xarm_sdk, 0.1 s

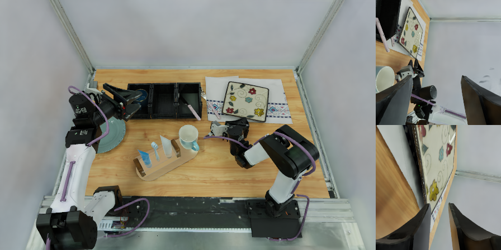R 366 -218 69, 94 -8 -34, 33 -8 94, 21. L 310 205 310, 81 -53 -23, 11 -24 96, 61. Camera -167 10 952, 50 2 -86, 1 -100 -1
right.set_servo_cartesian([366.4, -217.8, 69.4, 109.9, -2.6, 84.3])
right.set_gripper_position(210)
left.set_servo_cartesian([309.9, 205.0, 310.1, 103.2, -7.7, 54.9])
left.set_gripper_position(620)

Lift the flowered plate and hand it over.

right.set_servo_cartesian([360.8, -223.5, 68.2, 109.5, -1.9, 83.6])
right.set_gripper_position(207)
left.set_servo_cartesian([309.9, 204.9, 310.2, 103.1, -7.6, 54.9])
left.set_gripper_position(627)
